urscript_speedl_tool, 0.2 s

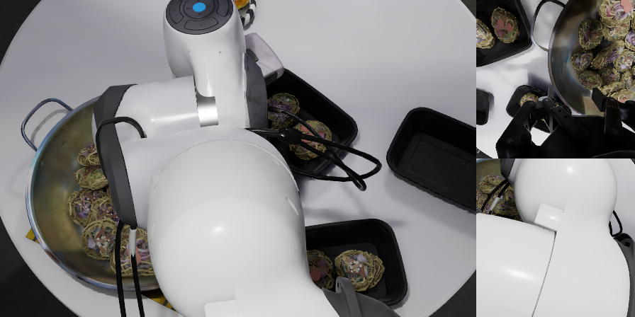R -22 942 509, 5 100 5, -98 4 20, 67. Camera 1105, 0 88 47, 100 0 0

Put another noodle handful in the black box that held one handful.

speedl(in_tool([-0.044, 0.102, -0.020, -0.05, 0.06, -0.29]), a=5)
rq_move(60)
